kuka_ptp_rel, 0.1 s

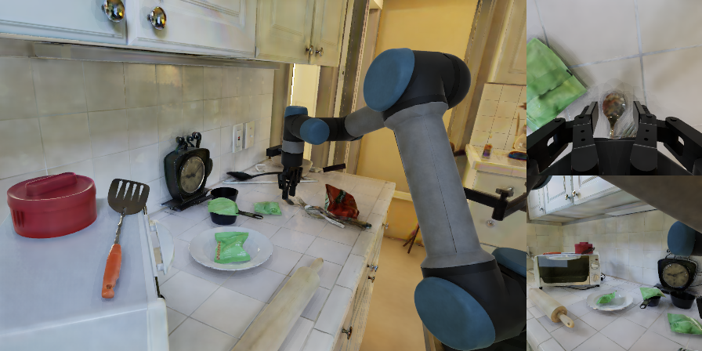R joints -248 -56 81 -115 -90 -34, 383 -591 39, 0 -1 -100, -57 -82 1, 41. Camera 496 523 461, -2 -95 -31, -100 0 6

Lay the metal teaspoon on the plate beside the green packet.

PTP_REL {A1 0.00, A2 0.05, A3 0.04, A4 -0.10, A5 0.00, A6 0.00}
